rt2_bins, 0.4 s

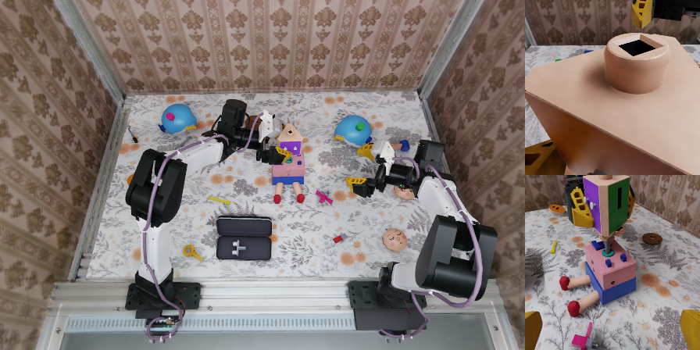R 307 -228 184, 43 86 -28, 89 -45 1, 92. L 394 -47 170, 1 -96 -27, -100 -1 1, 62. Camera -154 6 958, 49 2 -87, 0 -100 -3

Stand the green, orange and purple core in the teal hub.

0 128 128 128 128 128 128 4 128 128 116 128 128 128 198
